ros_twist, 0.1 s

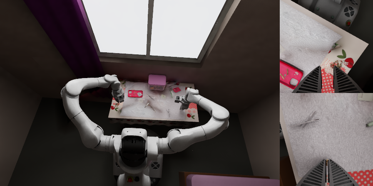R 414 -406 39, 0 0 -100, 98 -22 0, 5. L 445 174 115, 0 0 -100, -47 88 0, 29. Camera -126 -44 1389, 46 3 -89, 4 -100 -1

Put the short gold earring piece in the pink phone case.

right_twist: {linear: {x: 0.001, y: 0.009, z: 0.003}, angular: {x: 0.00, y: 0.01, z: 0.03}}
right_gripper: {position: 0.001}
left_twist: {linear: {x: 0.000, y: 0.000, z: 0.000}, angular: {x: 0.00, y: 0.00, z: 0.00}}
left_gripper: {position: 0.030}
